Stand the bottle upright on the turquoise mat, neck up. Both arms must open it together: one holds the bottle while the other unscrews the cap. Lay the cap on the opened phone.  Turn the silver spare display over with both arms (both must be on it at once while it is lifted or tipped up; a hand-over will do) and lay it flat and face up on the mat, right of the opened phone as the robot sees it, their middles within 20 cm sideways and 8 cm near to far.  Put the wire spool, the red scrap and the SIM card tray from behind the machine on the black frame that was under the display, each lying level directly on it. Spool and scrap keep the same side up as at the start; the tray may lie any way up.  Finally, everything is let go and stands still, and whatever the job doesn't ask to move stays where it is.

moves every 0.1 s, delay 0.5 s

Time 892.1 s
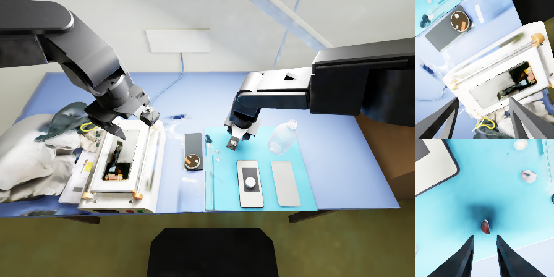C560 R529643331500600501410500543029e578545307 L457596310503600496449498414063e395515287

L502496499
L502497499
L501498499
hold
hold
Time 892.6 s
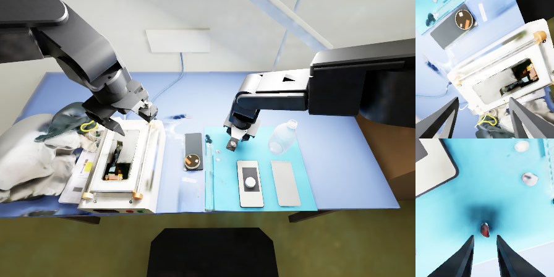C560 R529644331500600500409500542029e577546307 L457594312504600498449500414063e395514286

hold
hold
R500501500
R500503500
R500505499
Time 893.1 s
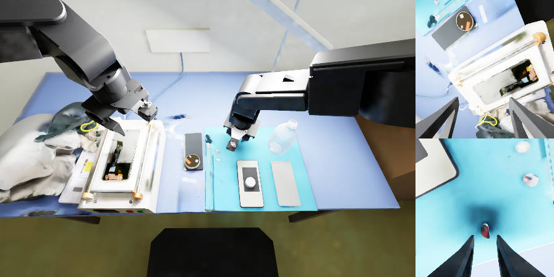C560 R529644331500600500409500542029e577546307 L458593311505600498448501414063e394514286

R500506498
R499506499
R500505501
R500505501
R501505500
R501505500
R500500500
hold
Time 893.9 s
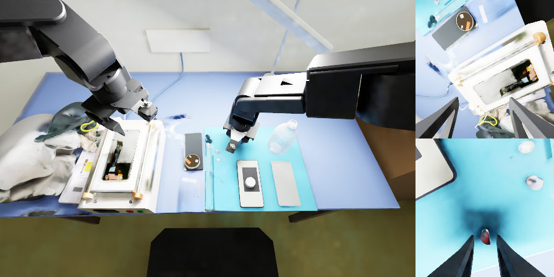C560 R529647330500600500410500543029e576547307 L458593312505600498448501414063e394514286

R500499500
R500498499
hold
hold
hold
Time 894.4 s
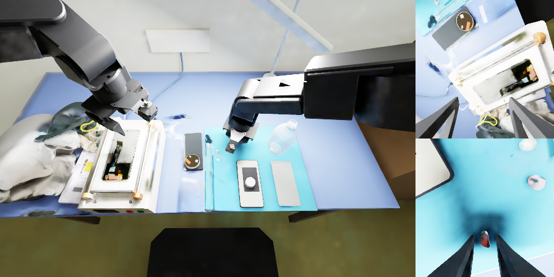C560 R529648331500600500410500543029e576548307 L458593311505600498448501414063e394514286

R500498499500500501478
R500498500500500501478
R501499500500500500489
R501498500
R501498499
hold
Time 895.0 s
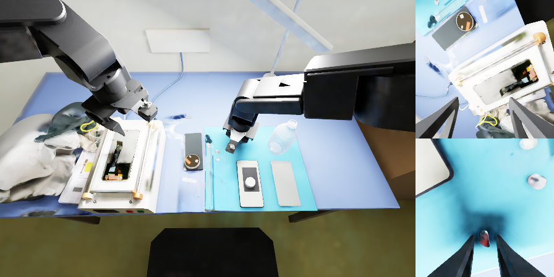C560 R529648331500600500409500543023e576548307 L458593311505600498448501414063e394514286

R499499498
hold
R500499500
R500498500
R501496501
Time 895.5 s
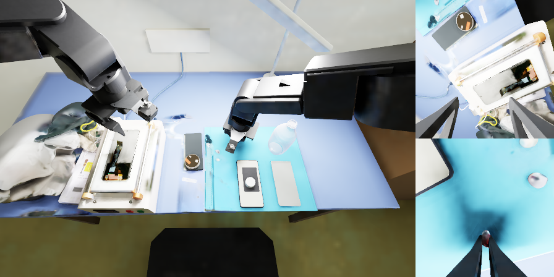C560 R529648331500600501409500542008e576548307 L458593311505600498448501414063e394514286

R500494500
R499489501500499500500
R498484502
R492478504500494500500
R485476504501490500500
R475478503502485499500
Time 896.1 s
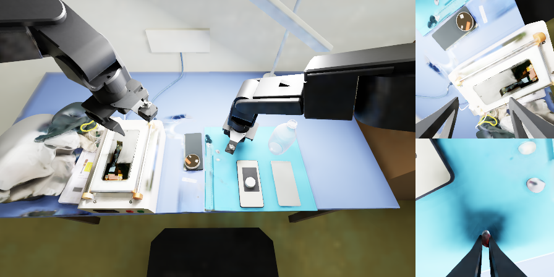C560 R528647330500600500409500542008e576547307 L458593311505600498448501414063e394514286

R462483496500482499500
R466489495501485499500
R469492497501486499500
R470495497500485499500
R471495500501487498500
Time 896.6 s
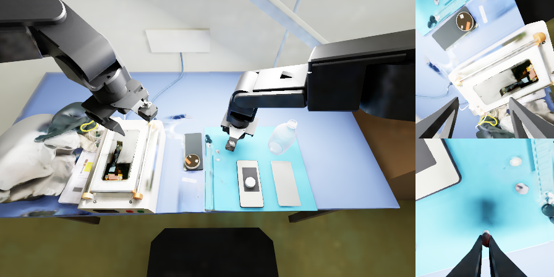C560 R526641329500600498406501535008e574543309 L458593311505600498448501414063e394514286

R467496501502486499500
R469500505502485498500e466501498
R476500506502489497500e474504497
R474506500500492500500
R476512497500491500500
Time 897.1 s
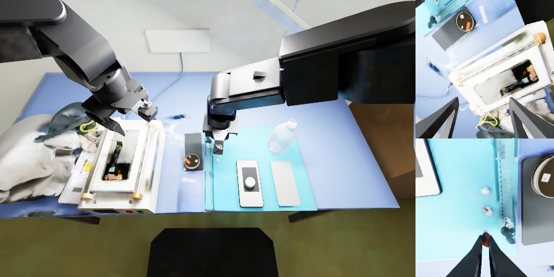C560 R508637323502600495400502506008e559538311 L458593311505600498448501414063e394514286

R480512501501492498500
R487508502501495498500e487513495
R492508504502497498500e495516495
R490510498499500501500
R493509504500499500500
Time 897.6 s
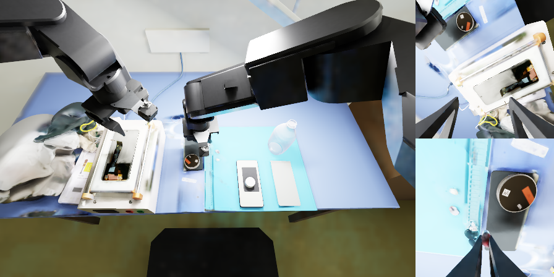C560 R496639323503600496401503484008e546539310 L458593311505600498448501414063e394514286

R492505506501498500500
R493505504e496512496
R497508502e500516495
R496510498
R499505504500501500500
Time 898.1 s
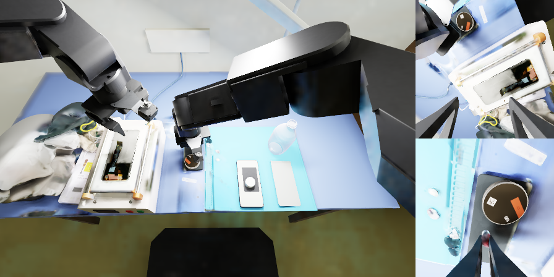C560 R491643322505600496403504476008e540544308 L458593311505600498448501414063e394514286

R501501509
R500501507e502508498
R500501506e502508498
R499503500
R502501503
